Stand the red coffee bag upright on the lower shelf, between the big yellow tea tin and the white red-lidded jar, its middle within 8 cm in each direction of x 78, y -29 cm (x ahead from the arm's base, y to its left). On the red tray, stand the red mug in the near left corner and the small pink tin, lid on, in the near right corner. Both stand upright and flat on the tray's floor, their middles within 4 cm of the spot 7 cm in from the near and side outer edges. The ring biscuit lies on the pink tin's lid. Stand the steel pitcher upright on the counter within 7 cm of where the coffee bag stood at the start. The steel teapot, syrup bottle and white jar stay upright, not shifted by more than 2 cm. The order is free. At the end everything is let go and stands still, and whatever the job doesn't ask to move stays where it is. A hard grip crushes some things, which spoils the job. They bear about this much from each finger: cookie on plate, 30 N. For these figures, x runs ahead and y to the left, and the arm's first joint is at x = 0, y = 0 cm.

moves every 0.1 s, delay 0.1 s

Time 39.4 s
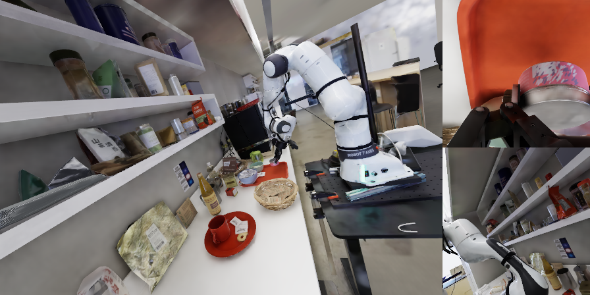C512 R560620520446583513473498404065e592470450

R496504524503500501490
R494502523503500501490
R492500523503499501490
R490498522504499502490
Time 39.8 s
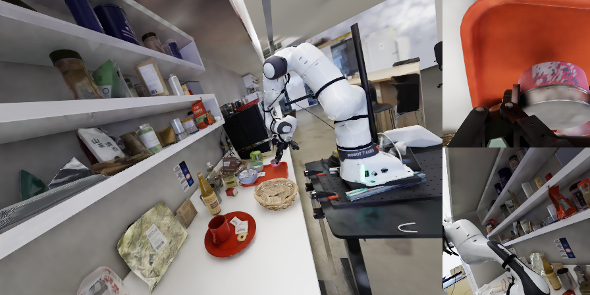C512 R562622521446583513472497404065e591471451

R490497522504499502490
R490497522504499502490
R491497521503498502490
R492498519503499501490
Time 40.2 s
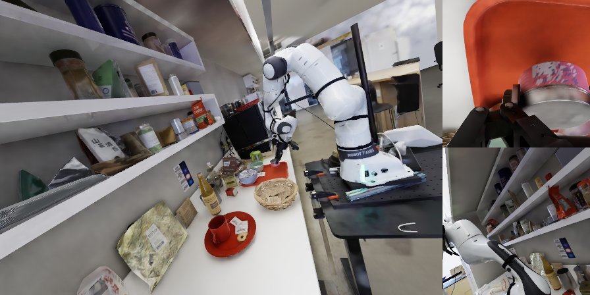C512 R561622522445583515472498404065e591471451

R495499514
R497501507
R499501502
hold
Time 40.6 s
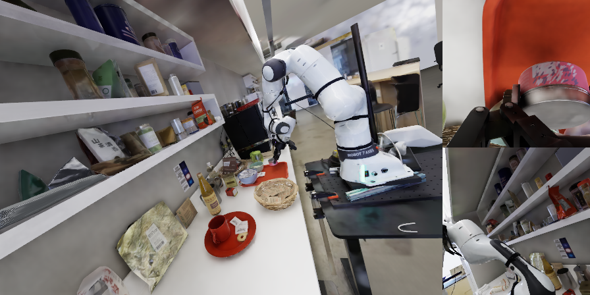C512 R559621527445582516473500404065e590473453

hold
R500498499
R500498499
R500498499
R500498499
R500498498
R500498499
R500498498
R501501496
R502505494
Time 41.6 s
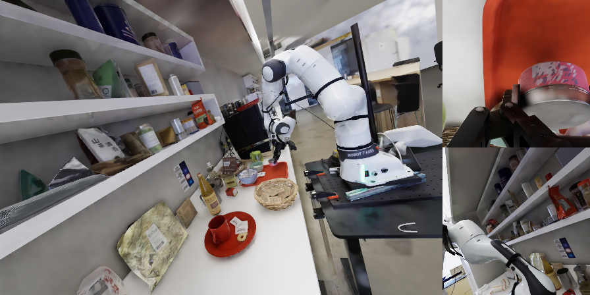C512 R559622527445582516473500404065e590473453

R503511492
R504516490
R504520490
R504517492
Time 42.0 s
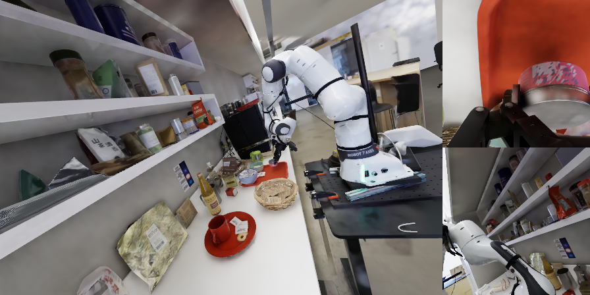C512 R559623525445581517472501404065e590474453

R503516494
R502514496
R502514497
R502514498
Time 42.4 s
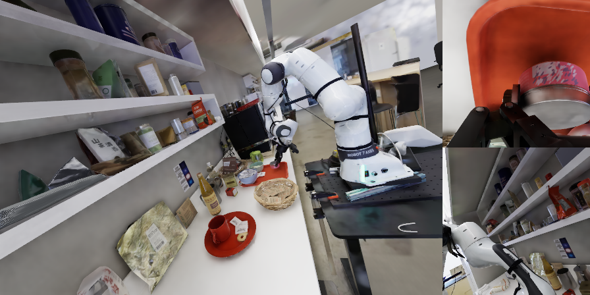C512 R560627523445582516472501404065e588475455

R501513499
R501512500
R500511502
R500509503
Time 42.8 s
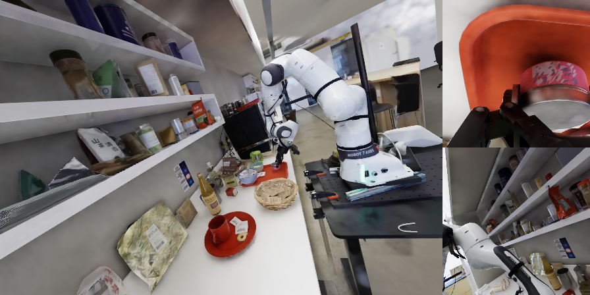C512 R560629522445582516473501404065e588476456

R500508503
R500507503
R499506503
R499506503499500500514
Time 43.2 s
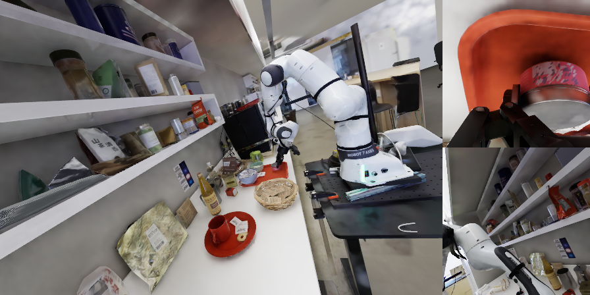C512 R560630522445582516473501404065e587477456

R499505503499500500513
R500505503499500500513
R500504502499501500508
R501503500
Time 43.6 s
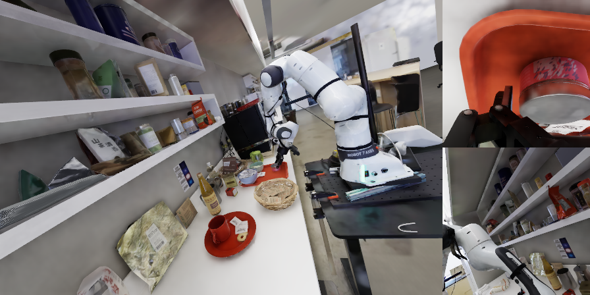C512 R560631523445582516473500404078e587478457

hold
hold
hold
hold
